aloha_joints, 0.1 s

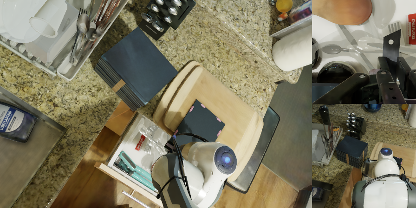R joints 1 5 -23 -143 5 151 6, 450 -189 50, 5 -2 -100, 54 84 1, 17. Camera 425 240 1000, 19 -35 -92, 3 -93 36
[0.022, 0.095, -0.409, -2.492, 0.085, 2.634, 0.097, 0.19]

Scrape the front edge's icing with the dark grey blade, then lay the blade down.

[0.015, 0.106, -0.407, -2.477, 0.073, 2.627, 0.104, 0.00]
